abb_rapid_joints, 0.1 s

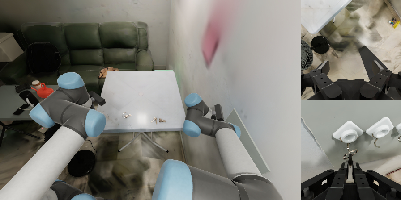R joints -202 -101 132 -129 -131 78, 341 -417 279, -15 -65 -74, -97 22 0, 8. L joints -203 -116 116 -90 -90 17, 335 254 373, 1 1 -100, -64 -77 -1, 85. Camera -65 -12 975, 68 -3 -73, -4 -100 1
T_ROB_R: MoveAbsJ [-201.9,-101.1,132.5,-129.5,-131.3,78.1], vmax, fine, tool0;
T_ROB_R: g_MoveTo 7.6;
T_ROB_L: MoveAbsJ [-203.4,-116.3,116.0,-90.1,-89.6,16.9], vmax, fine, tool0;
T_ROB_L: g_MoveTo 85.0;

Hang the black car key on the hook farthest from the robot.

T_ROB_R: MoveAbsJ [-203.0,-100.5,133.1,-131.3,-131.1,76.8], vmax, fine, tool0;
T_ROB_R: g_MoveTo 0.0;
